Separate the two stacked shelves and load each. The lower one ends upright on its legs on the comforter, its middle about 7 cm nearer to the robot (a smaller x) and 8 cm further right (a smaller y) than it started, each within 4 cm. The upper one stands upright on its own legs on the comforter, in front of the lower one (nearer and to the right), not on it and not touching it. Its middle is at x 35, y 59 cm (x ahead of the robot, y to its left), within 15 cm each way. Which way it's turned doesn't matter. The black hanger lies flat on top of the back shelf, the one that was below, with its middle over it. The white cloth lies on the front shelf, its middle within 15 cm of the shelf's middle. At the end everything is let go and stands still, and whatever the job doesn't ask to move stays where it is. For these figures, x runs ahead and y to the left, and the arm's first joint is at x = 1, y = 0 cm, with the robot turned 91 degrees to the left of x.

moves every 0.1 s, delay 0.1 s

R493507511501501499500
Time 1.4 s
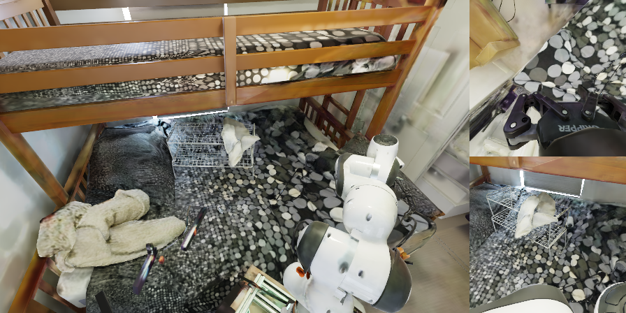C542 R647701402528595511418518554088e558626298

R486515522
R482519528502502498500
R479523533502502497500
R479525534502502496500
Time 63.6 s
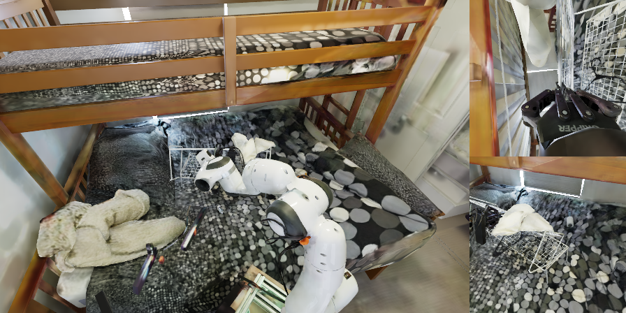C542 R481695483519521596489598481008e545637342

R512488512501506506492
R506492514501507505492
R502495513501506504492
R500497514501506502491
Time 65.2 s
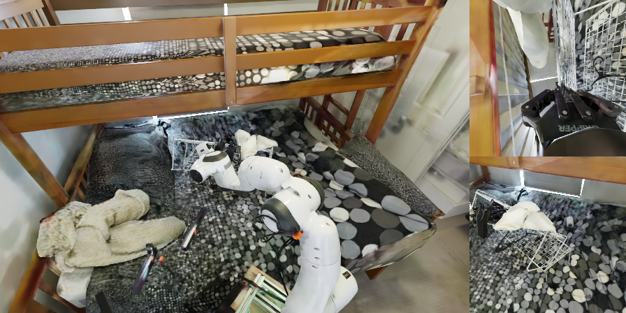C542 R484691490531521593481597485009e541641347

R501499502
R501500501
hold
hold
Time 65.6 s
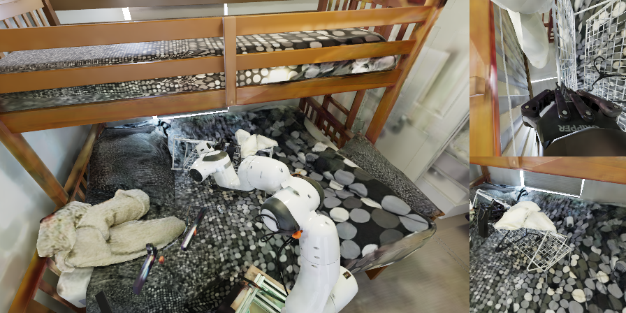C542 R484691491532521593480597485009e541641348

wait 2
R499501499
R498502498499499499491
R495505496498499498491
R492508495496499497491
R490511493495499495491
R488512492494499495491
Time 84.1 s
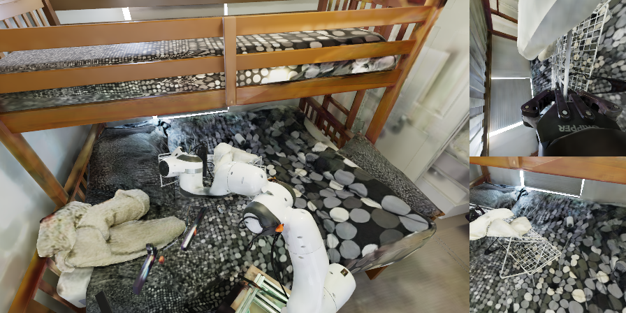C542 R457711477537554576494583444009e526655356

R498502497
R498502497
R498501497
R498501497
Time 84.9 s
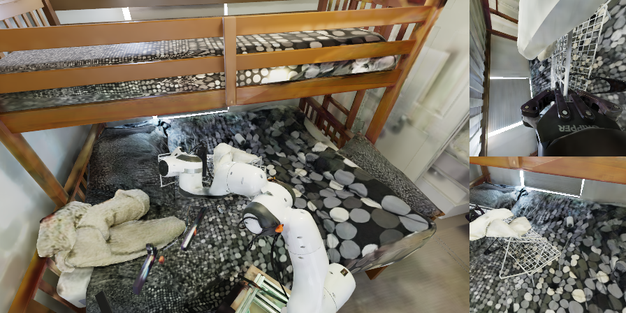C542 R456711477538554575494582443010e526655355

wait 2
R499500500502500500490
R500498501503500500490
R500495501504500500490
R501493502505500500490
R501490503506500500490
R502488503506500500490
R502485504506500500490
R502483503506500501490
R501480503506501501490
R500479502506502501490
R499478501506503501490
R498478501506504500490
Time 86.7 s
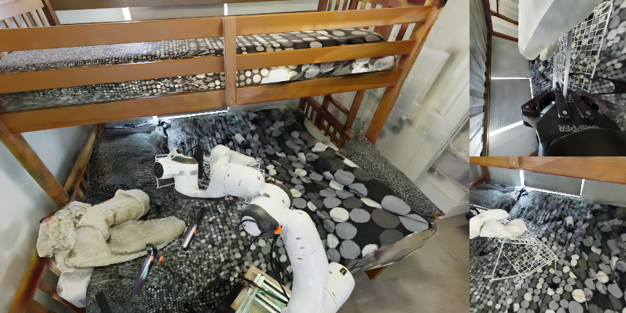C542 R453710473539554575493582443008e524656354

R502482509506506500492
R503482511506505500492
R505482512506504500492
R506482514506503500492
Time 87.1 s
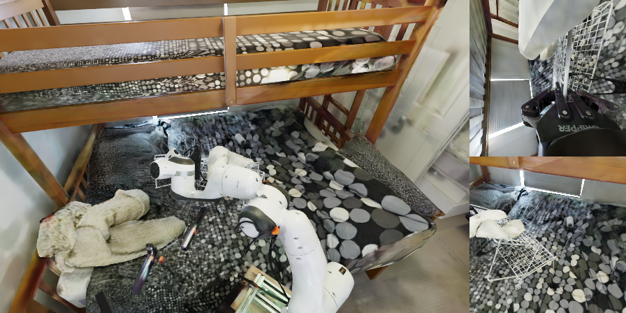C542 R451710471540555573492582443008e522657354

R507482514506503500492
R507482514506503500492
R507482514506503500492
R507482513506503500492
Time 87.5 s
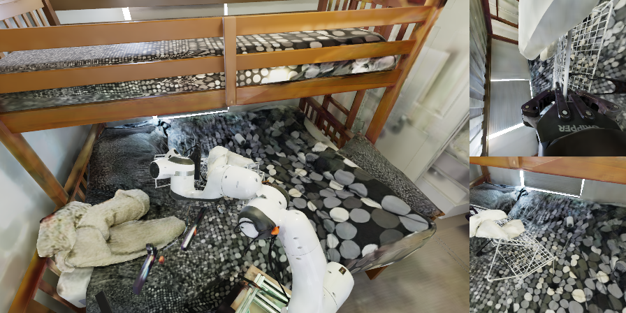C542 R451710471541555573491582444008e522658354

R507482513506502500492
R507483512506502499492
R507484510505501499492
R505487508504500498492
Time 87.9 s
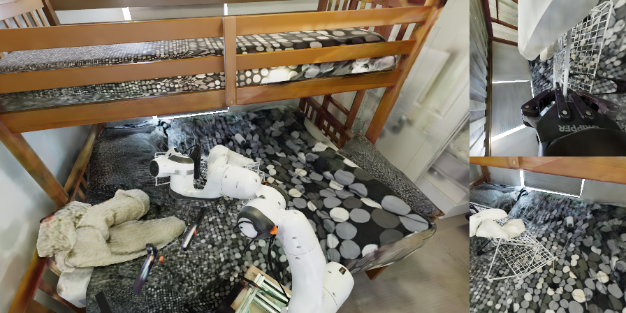C542 R452708473542553573489583446008e521659355

R502496503
R501503499
R500506497
R500506497
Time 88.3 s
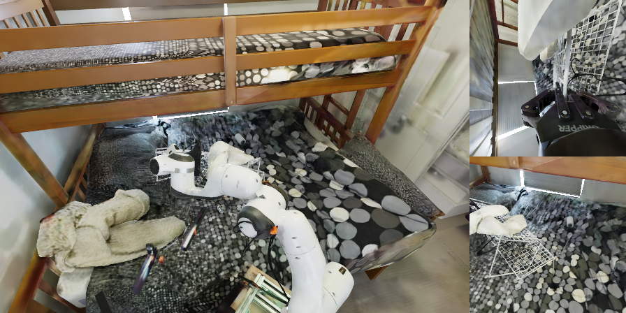C542 R453704475542551575489585449008e521659355

R500504497
R501502497
R500500498
R500498498
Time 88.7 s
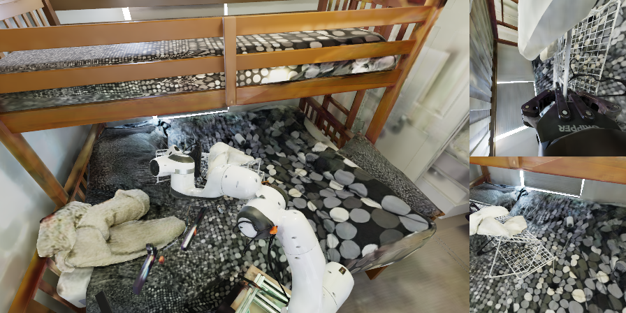C542 R453706475543551575490585448008e521659355

R500498499
R501498499
R501498499
R501498499
R502497501
R504498504500499501492
R506498507
R507499510
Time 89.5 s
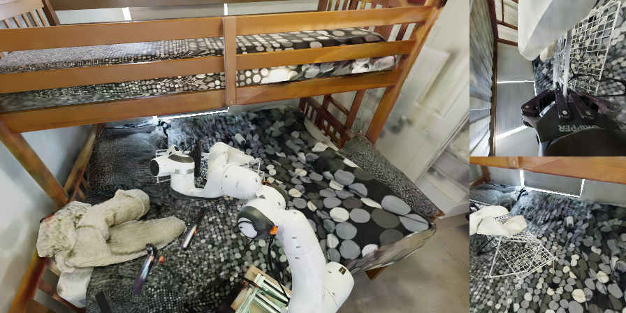C542 R453705475543551575490585448008e521659355

R508500513
R509501515501499502492
R509500517
R510500518
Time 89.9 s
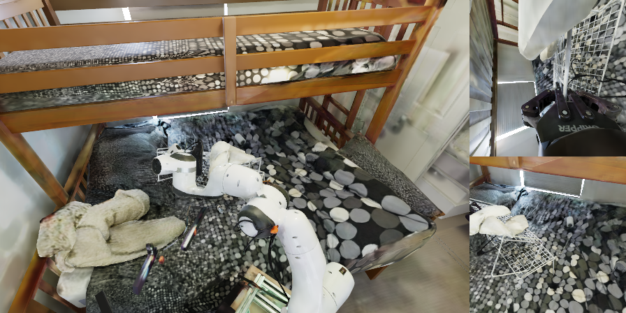C542 R454705477542551575490585448008e522659356

R509500518
R509500518501499502492
R509500519
R510500521
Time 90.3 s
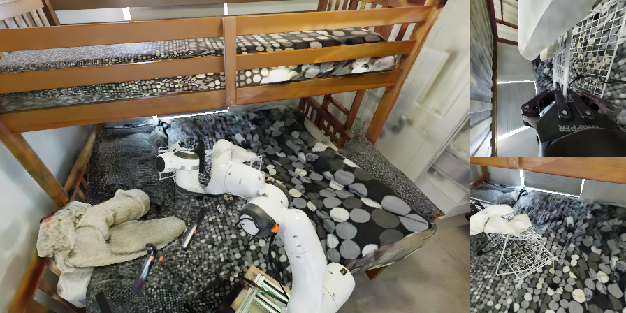C542 R456705481541551575489585448008e523659357

R511499522501500503492
R511498523501500503492
R510498523501501503492
R508497522502501503492
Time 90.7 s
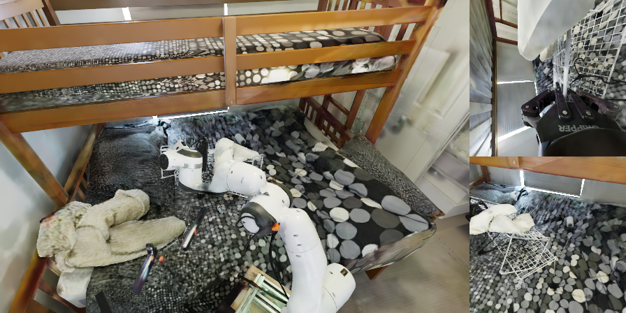C542 R459705484540552576489585448008e525659358

R504497519502501503492
R502496519502500503492
R501495520
R500495520
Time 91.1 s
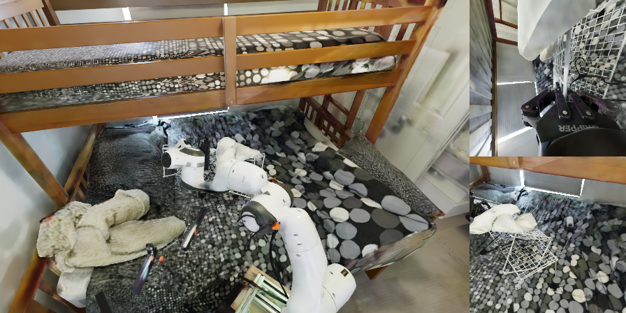C542 R461705486540552575489585448008e525659359

R501494521502501503492
R501494521502501503492
R500495519502501502492
R500496517
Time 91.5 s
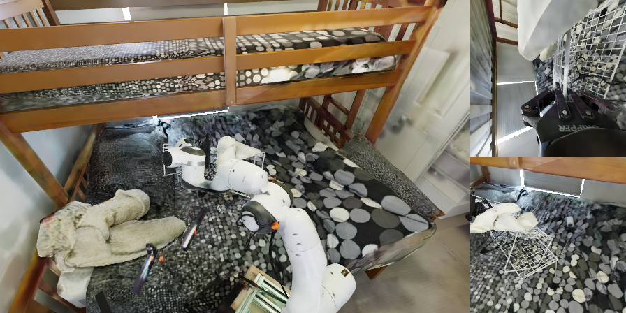C542 R461705488540552576489585448008e525660359

R500496515
R500496514502501503492
R500495513502501503492
R500495513502501503492
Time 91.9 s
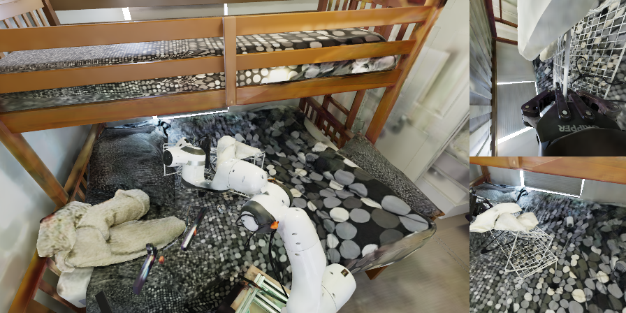C542 R461705489540552575489585448008e525661360

R499495512
R499496510
R498497506
R497498503
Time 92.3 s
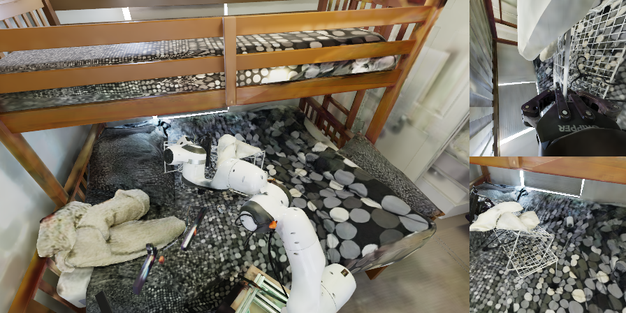C542 R462704492540551576487585449008e524663361

R497500500
R497501499
R498501498
R498501498
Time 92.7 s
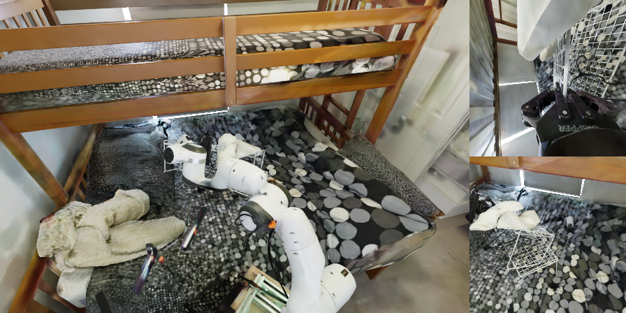C542 R462703493540551576486585450008e524663361

R499501498
R499501498
R499501498
R500501498
R500502498
R500502498
R501502498
R501502498
R498502494499502499492
R496502491499503499492
R493502486499506499492
R492502483499509499492
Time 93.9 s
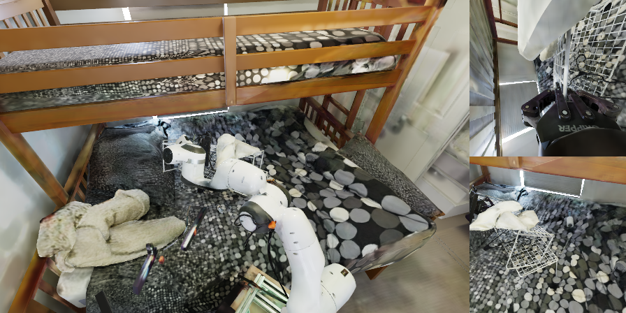C542 R460703491540551576486585450008e523664361

R491501482499510500492
R490501482499510501492
R493500485499509502492
R497499487499509502492
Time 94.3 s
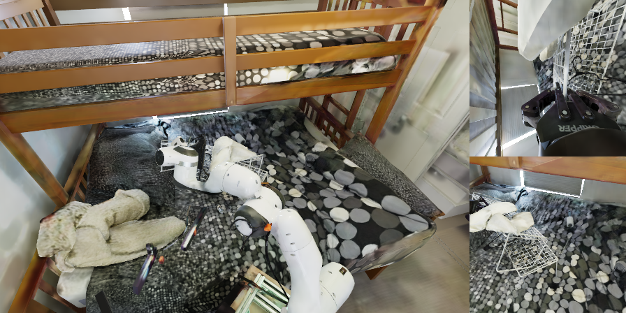C542 R457702486545550573483586452008e519666360

R502498491499507502492
R506497494499505503492
R508497496499503503492
R510496495499503503492
